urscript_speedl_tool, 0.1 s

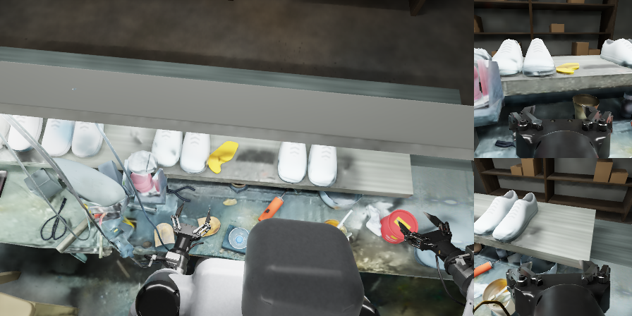R 536 1046 261, -22 58 78, 96 1 27, 88. L -116 1186 332, 24 25 94, 97 -1 -25, 88. Camera 1360, 2 92 39, 100 -2 0

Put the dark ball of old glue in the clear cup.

speedl(in_tool([-0.036, -0.010, 0.059, 0.09, -0.16, -0.20]), a=5) # right
rq_move(0) # right
speedl(in_tool([0.000, 0.000, 0.000, 0.00, 0.00, 0.00]), a=5) # left
rq_move(0) # left
